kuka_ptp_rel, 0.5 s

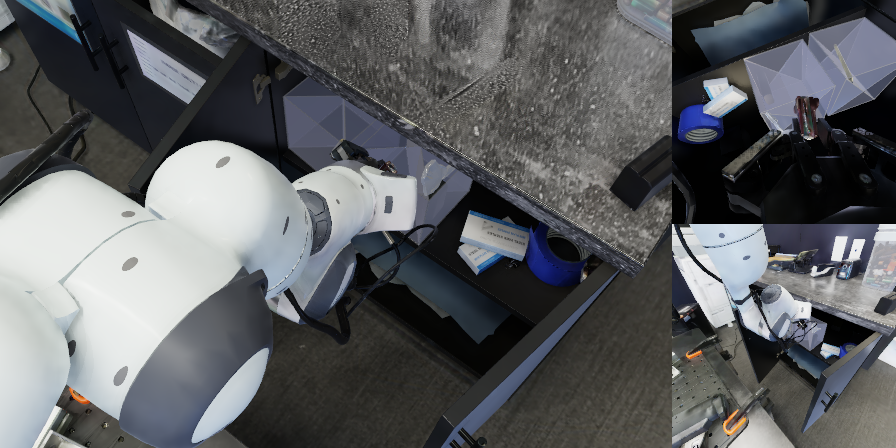R joints 2 74 3 -89 -8 207 24, 759 99 -149, 67 16 -73, 13 94 33, 25. Camera 292 -200 733, 36 30 -88, 64 -77 0

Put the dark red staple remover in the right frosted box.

PTP_REL {A1 -2.82, A2 13.13, A3 5.37, A4 21.37, A5 -6.17, A6 -4.17, A7 -0.05}
GRIP(0.3)
